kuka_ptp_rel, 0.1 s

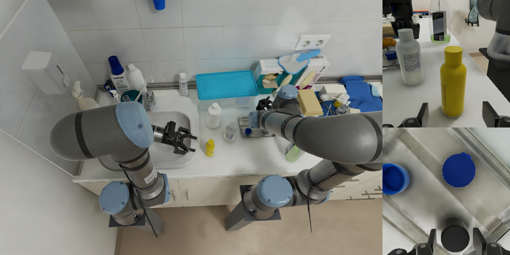R joints -87 -92 -137 -41 90 -42, 376 -417 28, 0 0 -100, 71 -71 0, 47. L joints -78 -96 -147 -73 29 138, 274 -14 81, -16 -93 -34, -99 17 0, 67. Camera -195 12 1015, 52 -1 -85, -4 -100 -1

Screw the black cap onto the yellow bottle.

R: PTP_REL {A1 0.00, A2 -0.15, A3 -0.07, A4 0.22, A5 0.00, A6 0.00}
R: GRIP(47.5)
L: GRIP(67.6)
